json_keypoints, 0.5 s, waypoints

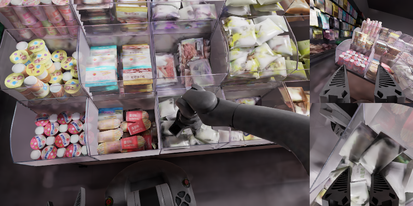R 389 -243 112, 0 -17 -99, 86 51 -9, 83. L 214 271 231, 93 2 -35, 14 -94 30, 119. Base. Camera 196 -15 948, 38 -12 -92, -22 -97 3
{"right": {"points": [389.1, -222.8, 230.2, 345.1, -269.0, 116.3, 433.2, -217.0, 107.5]}, "left": {"points": [102.1, 268.0, 273.9, 223.8, 205.2, 252.1, 204.8, 336.5, 210.7]}, "base": [0.0, 0.0, 0.000]}

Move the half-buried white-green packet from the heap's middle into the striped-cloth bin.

{"right": {"points": [387.1, -222.3, 226.1, 344.0, -268.2, 111.6, 432.2, -215.6, 103.7]}, "left": {"points": [102.5, 268.0, 273.4, 224.2, 205.2, 251.5, 205.1, 336.4, 210.0]}, "base": [0.0, 0.0, 0.001]}
